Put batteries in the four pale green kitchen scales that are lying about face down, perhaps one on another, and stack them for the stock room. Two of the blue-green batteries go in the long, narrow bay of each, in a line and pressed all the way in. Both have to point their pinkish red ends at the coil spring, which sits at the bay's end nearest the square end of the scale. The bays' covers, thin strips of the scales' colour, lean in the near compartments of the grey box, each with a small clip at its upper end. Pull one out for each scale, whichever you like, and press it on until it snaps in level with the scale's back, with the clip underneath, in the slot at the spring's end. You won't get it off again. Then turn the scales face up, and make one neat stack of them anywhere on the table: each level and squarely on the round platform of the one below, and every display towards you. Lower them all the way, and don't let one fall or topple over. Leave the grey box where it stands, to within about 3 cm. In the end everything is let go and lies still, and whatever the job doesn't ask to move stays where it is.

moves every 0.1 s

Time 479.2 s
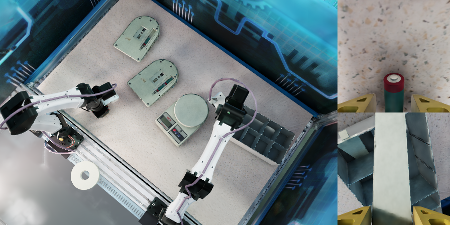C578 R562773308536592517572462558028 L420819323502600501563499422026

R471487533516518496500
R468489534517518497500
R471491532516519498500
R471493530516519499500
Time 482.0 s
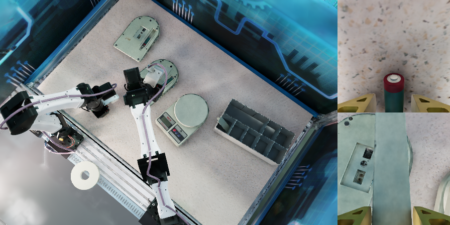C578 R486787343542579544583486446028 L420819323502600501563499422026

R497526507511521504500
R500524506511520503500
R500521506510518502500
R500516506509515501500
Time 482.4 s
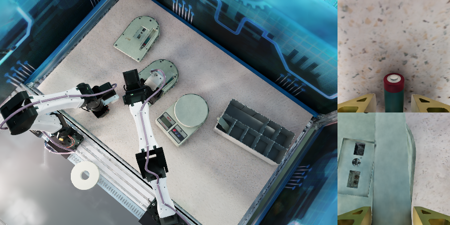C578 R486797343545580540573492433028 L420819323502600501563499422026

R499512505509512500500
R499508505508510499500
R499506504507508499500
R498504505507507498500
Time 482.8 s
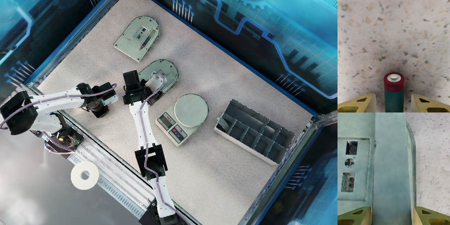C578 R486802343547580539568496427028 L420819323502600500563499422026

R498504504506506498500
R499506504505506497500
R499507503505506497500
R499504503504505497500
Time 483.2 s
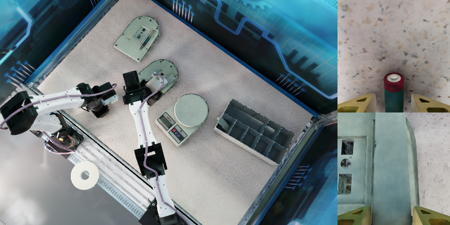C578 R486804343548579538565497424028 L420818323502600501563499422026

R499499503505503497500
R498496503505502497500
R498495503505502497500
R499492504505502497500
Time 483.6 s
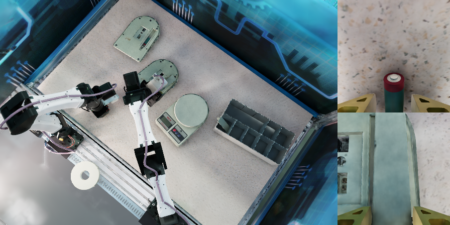C578 R486806343548579537564498423028 L420818323502600501563499422026

R498491504505502497500
R498492503504501497500
R499494503503501498500
R501495502
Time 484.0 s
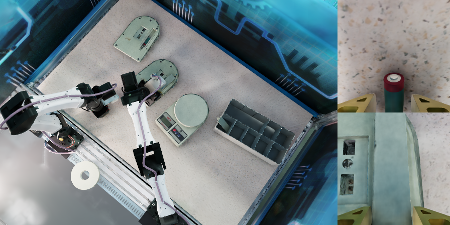C578 R485805344550577539563498422028 L420818323502600501563499422026

R502496501
R502497501
R501498501
R501498501
R501498501
R500498501
R500498501
R500498501
R500498501
R499498501
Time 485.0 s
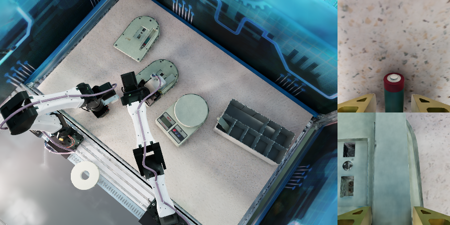C578 R485804344551576540563498422028 L420818323502600501563499422026

R499498501
hold
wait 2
R500502499
R500501499
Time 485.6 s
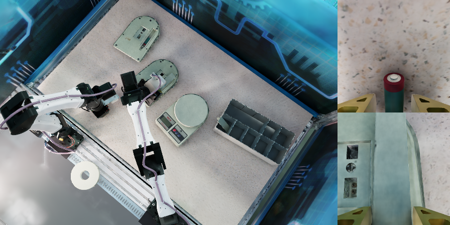C578 R485804344551576540563499422028 L420818323502600501563499422026

R499507499498499499500 L500500500500500500481
R499512500497497499500 L501500500500500500481
R499516500496497498500 L501500500500500500492
R499520499496497498500 L500500500500500500495
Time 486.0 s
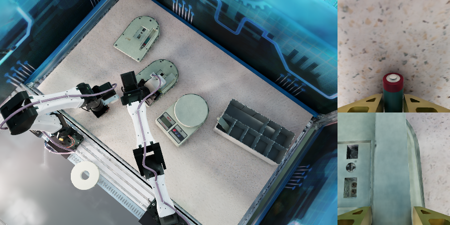C578 R485804344551576540563499422028 L420818323502600501563499422013

R499520499496497498500 L500500500500500500495
R500518500497498499500 L500501500500500500495
R500517499496498499500 L500500500
R500517498496498499500 L500499500
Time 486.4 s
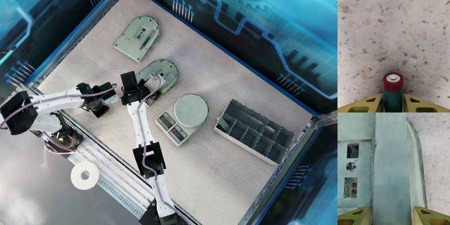C578 R485805345551576540563499423028 L420818323502600501563499422013

R499516498496498499500 L500499500500481500490
R499515498497498499500 L500499500500463500490
R499513498497498499500 L500499500500448500490
R500510498 L500499500500440500490
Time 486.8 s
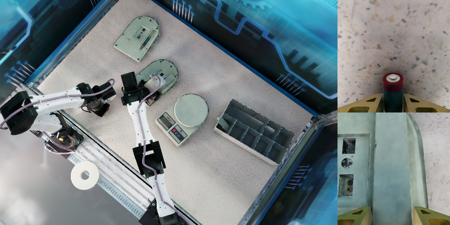C578 R485807344551576539564496423028 L421818323502600501584499446013

R500506499 L500499500500436500490
R500503499 L500499499499434500490
L499499499499433500490
L499499499499432500490
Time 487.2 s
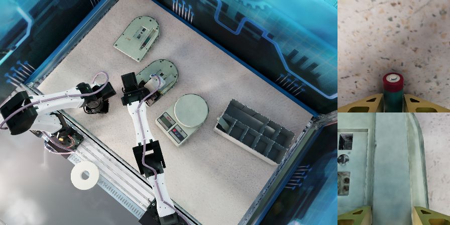C578 R485809344551577539565495424028 L421818324501600502600499504013

L499499499499450500490
L499499499499469500490
L499499498499484500514
L499499498499491500512
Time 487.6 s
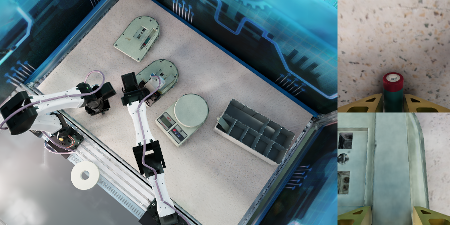C578 R485809344551577539565495424028 L421818324501600503594499535019

L499499498499495500510
L499499498499497500500
hold
hold
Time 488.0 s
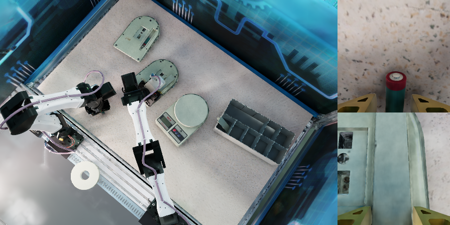C578 R485809344551577539565495424028 L421818324500600502592499538024

hold
hold
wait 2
L501491501500502499500
L501482500499505499500
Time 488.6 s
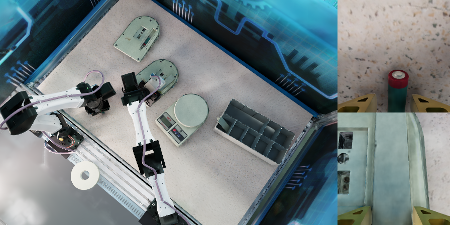C578 R485809344551577539565495424028 L421817324500600502592499538024

L501481500498509499500
L498484499496513499500
L495493497496534500500
L494498497497555500500
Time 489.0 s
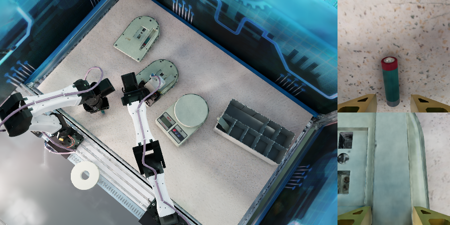C578 R485809344551577539565495424028 L421812324502600499598498522024

L497500498499571498500
L499500499500579497500
L500500500501583496500
L500500501501585496500
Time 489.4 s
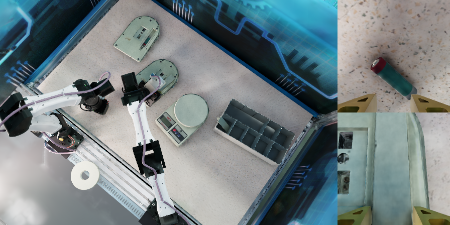C578 R485809344551577539565495424028 L421812323502600497588497452024

L500500501501587496500
L501500501501587496500
L501500501501587496500
L502500501501587495500
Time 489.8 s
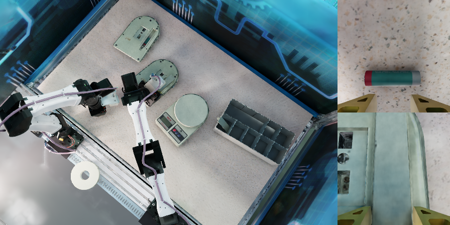C578 R485809344551577539565495424028 L420812322502600495526495404024

L502500501501588495500
L502500501501588495500
L502495500499571494505
L503490499496555494505
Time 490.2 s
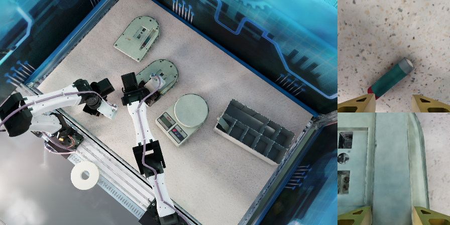C578 R485809344551577539565495424028 L419812322501600494453495412028

L505489494494542493506
L506492488492535493500
L505498483491532493500
L505501481491530492500
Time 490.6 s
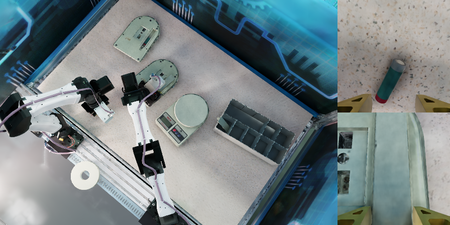C578 R485809344551577539565495424028 L421809321504599488427494432032

L505506484491528491500
L504512487491528490500
L502517490492522492500
L500521492494517494500
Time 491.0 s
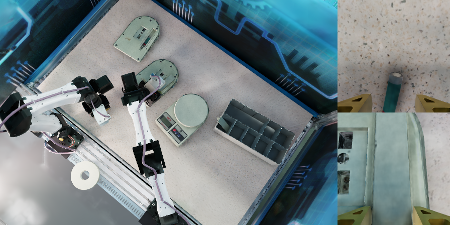C578 R485809344551577539565495424028 L422810319507598481413497451032

L500522493495512496500
L501520494496509496500
L501519496496507496500
L500519496496506497500
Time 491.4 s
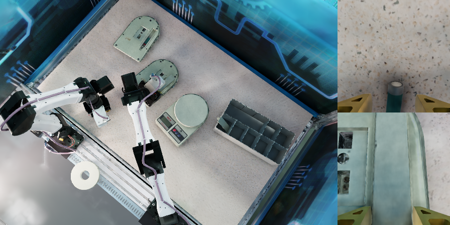C578 R485809344551577539565495424028 L422813319508597479410498457032

L499520495496506497500
L499517495496505498500
L499514495496504498500
L499511495497503499500
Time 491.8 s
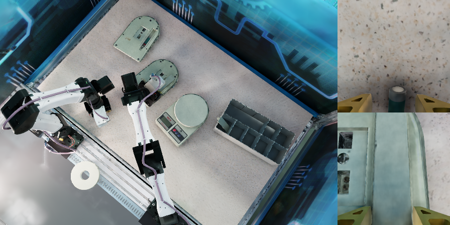C578 R485809344551577539565495424028 L422816319509597478408499460032

L498510494497502499500
L497510494497502499500
L497510494497502500500
L497508495497501500500
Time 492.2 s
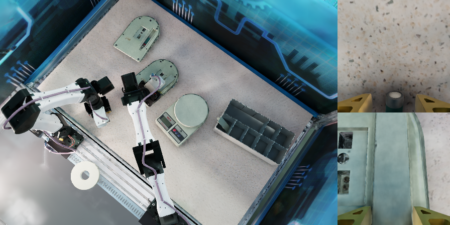C578 R485809344551577539565495424028 L422817318509597476408499462032

L499505497
L500502499
hold
hold
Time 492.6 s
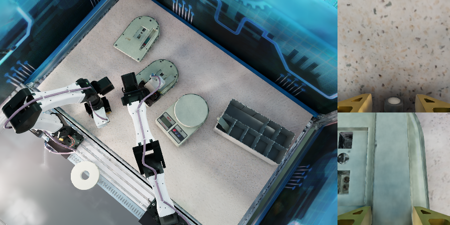C578 R485809344551577539565495424028 L422818317510596475408499462032

hold
hold
L499501499500500501475
R499500499 L499500499500500501475
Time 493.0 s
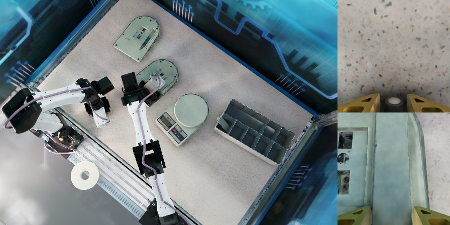C578 R485809344551577539565495424028 L422818318510596475408499462016

L499500499500500501488
L499500500500500501495
L499500500500500500495
L499500500500500500495
L496487506501496501490
L493474512502493501490
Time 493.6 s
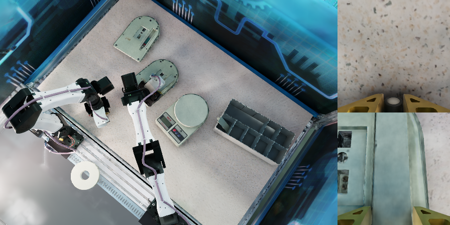C578 R485809344551577538565495424028 L421818318509596475408498460013

L490461517503489501490
L495462516504492499490
L495462520505489500490
L491464523504485502490
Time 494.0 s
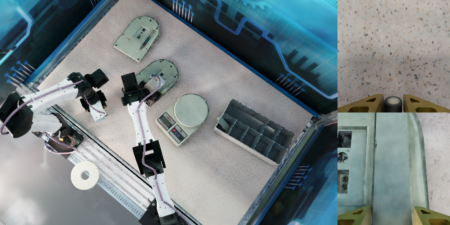C578 R485809344551577539565495424028 L420809323513597478413501451013

L491465525504484502490
L495467532506482501490
L497471536506481501490
L499476534505482502490
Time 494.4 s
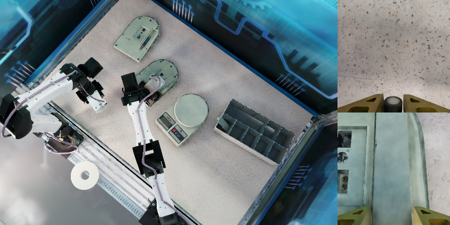C578 R485809344551577539565495424028 L419801332518597484423504437013

L501481539505481502490
L503486541504480501490
L502488539504481501490
L505488543505480500490
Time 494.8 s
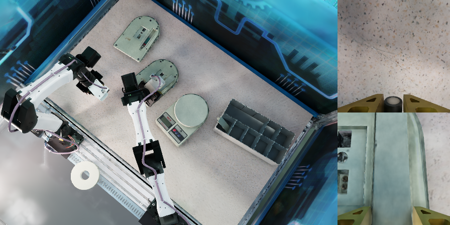C578 R485809344551577539565495424028 L420799342519597487435503424013

L509488547507479499490
L509489545507481498490
L512490549508480497490
L514490552509478497490
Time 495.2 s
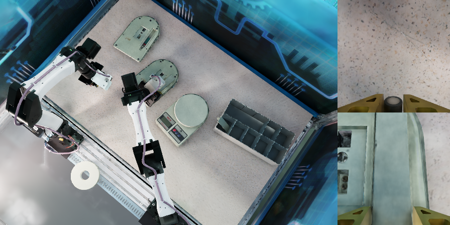C578 R485809344551577539565495424028 L422798352521597492450504414013

L514490547509481497490
L516490550509479496490
L517489553509477495490
L515489549509480496490
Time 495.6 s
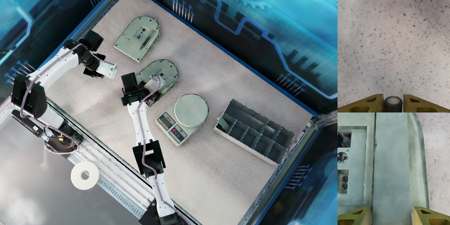C578 R485809344551577539565495424028 L426799362524597498466506406013

L518489551509478495490
L520488552509477495490
L518489547509480495490
L521489549509478494490
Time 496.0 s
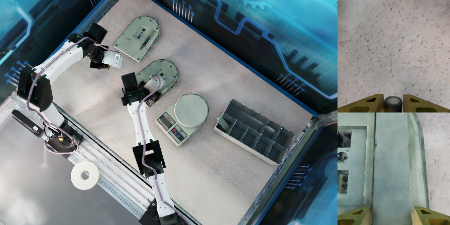C578 R485809344551577538565495424028 L430799372526596504484508402013

L523488551509476493490
L521487546509480494490
L525487548509479493490
L528487549509477493490
